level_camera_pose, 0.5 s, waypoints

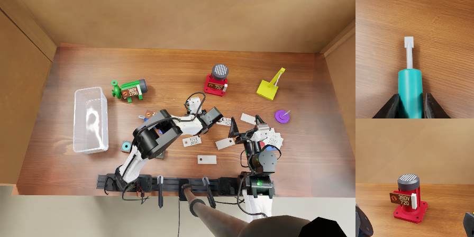R 256 705 270, -12 -3 99, 99 7 12, 95. L 66 909 388, -16 69 70, 97 -2 25, 21. Camera 930, -1 93 36, 100 1 0
R564676318488497599599507512095 L517727347484569570597498525021

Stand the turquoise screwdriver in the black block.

L516725346483571569597499524000
